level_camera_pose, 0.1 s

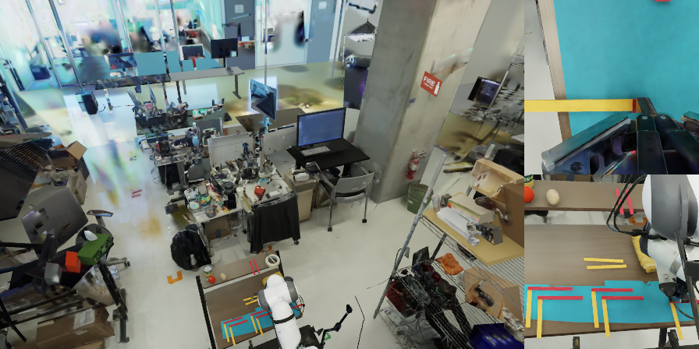R 176 2018 1174, 0 100 0, -33 0 94, 0. Camera 2040, 0 57 82, 100 0 0
R544999544500600500467500594000

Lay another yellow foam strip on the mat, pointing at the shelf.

R538997544500600500467500594000
